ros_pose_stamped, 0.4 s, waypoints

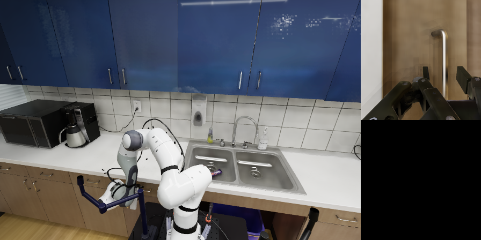R 345 387 71, 83 -33 -44, -47 -2 -88, 43. Camera -556 -90 1069, 90 18 -40, 20 -98 0
pose: {position: {x: 0.3452, y: 0.3870, z: 0.0714}, orientation: {x: -0.543, y: 0.652, z: -0.465, w: 0.252}}
gripper: {position: 0.0432}

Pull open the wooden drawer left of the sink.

pose: {position: {x: 0.3469, y: 0.3807, z: 0.0639}, orientation: {x: -0.548, y: 0.659, z: -0.454, w: 0.242}}
gripper: {position: 0.0417}
